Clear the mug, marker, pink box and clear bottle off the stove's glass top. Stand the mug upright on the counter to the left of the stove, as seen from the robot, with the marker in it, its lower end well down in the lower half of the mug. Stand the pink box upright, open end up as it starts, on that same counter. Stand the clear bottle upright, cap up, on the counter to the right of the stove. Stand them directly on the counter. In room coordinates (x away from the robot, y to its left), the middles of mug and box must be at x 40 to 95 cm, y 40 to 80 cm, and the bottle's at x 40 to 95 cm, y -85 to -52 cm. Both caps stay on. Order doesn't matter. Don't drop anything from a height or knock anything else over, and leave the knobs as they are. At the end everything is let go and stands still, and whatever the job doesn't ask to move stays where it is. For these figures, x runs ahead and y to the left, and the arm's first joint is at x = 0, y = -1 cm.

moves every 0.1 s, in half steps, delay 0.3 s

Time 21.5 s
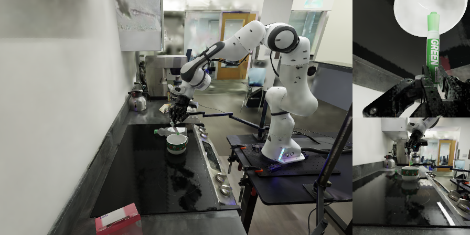C525 R494614462465579449583500444017e610499459

hold
hold
hold
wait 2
R502508500
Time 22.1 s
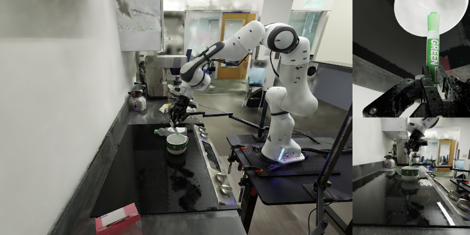C525 R494614462466579449583500444017e610499458

R502518500
R504546502
R506572504
R508594508
R507604510
R505596510
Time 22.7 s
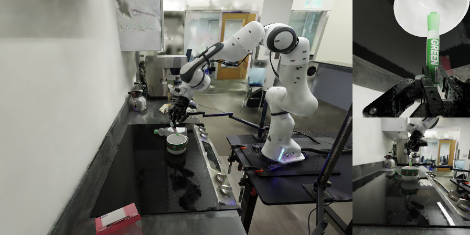C525 R494616462465578448583500444017e608500458

R503582510
R499564510
R494548508
R492534508
